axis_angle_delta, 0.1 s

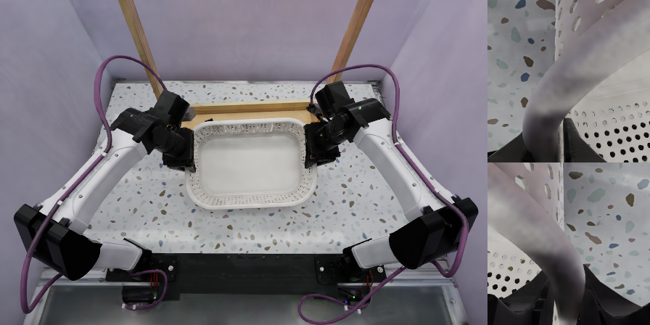R 258 -178 193, 25 21 -95, 16 -97 -18, 13. L 243 158 189, 29 -22 -93, -6 -98 21, 14. Camera -112 11 859, 48 0 -88, 0 -100 0

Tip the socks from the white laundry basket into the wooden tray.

right position: -5.4 -0.1 -6.3; rotation: -0.01 1.00 0.00 20.5; gripper: 0.0
left position: -5.8 -0.6 -5.8; rotation: -0.07 1.00 0.03 21.2; gripper: 0.0
